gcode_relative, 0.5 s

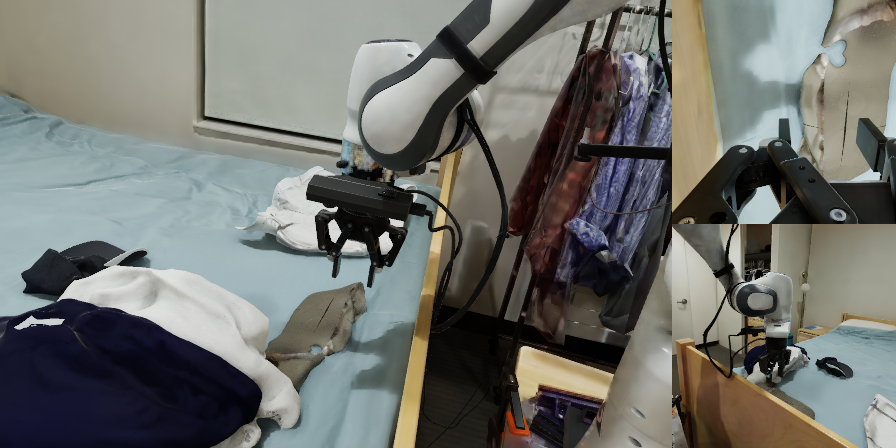R 409 -96 153, 1 0 -100, 99 14 0, 53. Camera 195 526 522, 35 -85 -40, -90 -42 11

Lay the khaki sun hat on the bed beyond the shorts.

G91 G1 X4.6 Y-4.7 Z-88.5 A0.0 B0.0 C0.0 S52.3
